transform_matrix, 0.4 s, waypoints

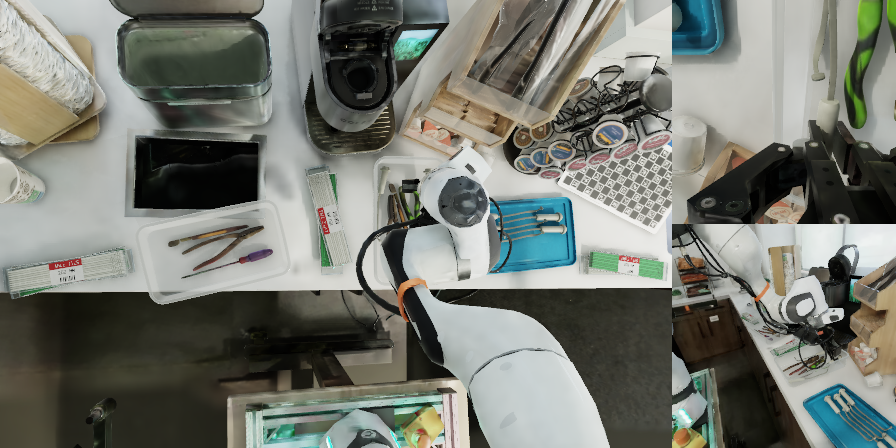R 588 -145 44, 24 -25 -94, 4 97 -24, 14. Camera 447 205 891, 6 -16 -98, -2 -99 16
matrix: -0.969 0.041 0.243 0.588 -0.020 0.969 -0.246 -0.145 -0.246 -0.243 -0.938 0.044; gripper: 0.014

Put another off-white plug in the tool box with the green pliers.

matrix: -0.969 0.042 0.242 0.586 -0.020 0.969 -0.245 -0.145 -0.245 -0.242 -0.939 0.046; gripper: 0.003
